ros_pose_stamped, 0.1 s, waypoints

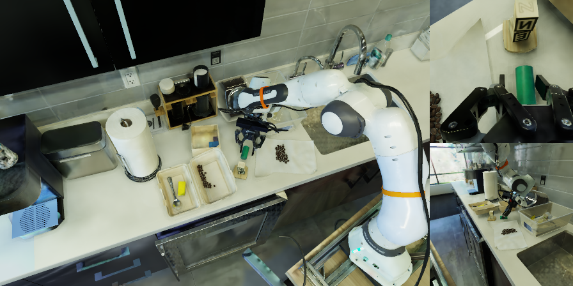R 585 97 32, -36 42 -83, 79 61 -3, 52. Camera 74 634 1188, 46 -32 -83, -58 -82 0
pose: {position: {x: 0.5848, y: 0.0968, z: 0.0320}, orientation: {x: -0.424, y: -0.858, z: -0.112, w: 0.266}}
gripper: {position: 0.0519}

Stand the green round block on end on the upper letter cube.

pose: {position: {x: 0.5932, y: 0.1000, z: 0.0247}, orientation: {x: -0.430, y: -0.855, z: -0.125, w: 0.262}}
gripper: {position: 0.0517}
